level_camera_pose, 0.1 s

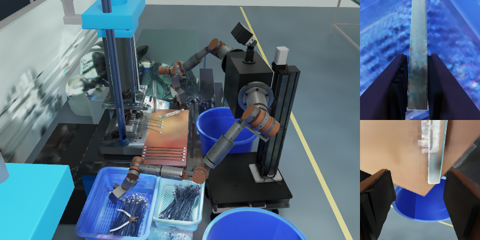R 5 1158 1871, 18 98 8, -45 1 89, 41. L -330 1294 1166, -39 87 31, 61 0 79, 14. Camera 1219, 0 56 83, 100 0 0
R501790718518598508455501589041 L418823541461587531561500579014

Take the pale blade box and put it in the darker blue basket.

R502792721518598509455500589042 L418826541461587531562499579000
